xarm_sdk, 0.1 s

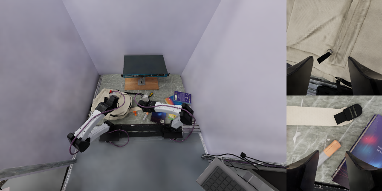R 189 -52 111, 59 6 -81, 28 -95 13, 46. L 192 296 182, 67 29 -69, 7 -94 -33, 60. Camera -180 12 975, 51 -3 -86, -2 -100 3
right.set_servo_cartesian([189.0, -51.8, 110.9, 170.8, -35.1, 21.8])
right.set_gripper_position(444)
left.set_servo_cartesian([192.0, 295.6, 181.8, -154.5, -40.5, -13.0])
left.set_gripper_position(578)

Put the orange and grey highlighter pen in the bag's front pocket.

right.set_servo_cartesian([193.1, -35.9, 143.9, 177.9, -42.3, 9.9])
right.set_gripper_position(435)
left.set_servo_cartesian([200.0, 296.5, 184.9, -139.4, -37.3, -27.9])
left.set_gripper_position(585)
